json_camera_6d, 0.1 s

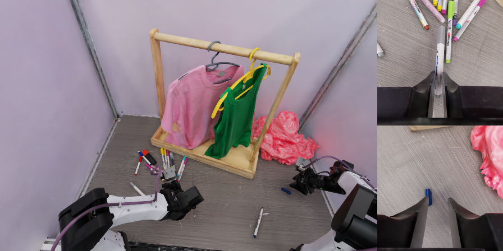R 470 253 847, -55 4 84, 59 -69 42, 32. L -65 297 820, -20 -13 97, 94 -30 15, 12. Camera 864, 1 -69 -73
{"right": {"position": [0.470, 0.253, 0.847], "rotation": [-0.592, -0.722, -0.358, 0.591, -0.691, 0.417], "gripper": 0.032}, "left": {"position": [-0.065, 0.297, 0.820], "rotation": [-0.272, -0.944, -0.186, 0.942, -0.301, 0.150], "gripper": 0.012}}

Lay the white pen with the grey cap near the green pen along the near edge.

{"right": {"position": [0.467, 0.251, 0.848], "rotation": [-0.596, -0.715, -0.365, 0.580, -0.698, 0.419], "gripper": 0.033}, "left": {"position": [-0.036, 0.288, 0.800], "rotation": [-0.095, -0.984, -0.148, 0.992, -0.105, 0.066], "gripper": 0.000}}
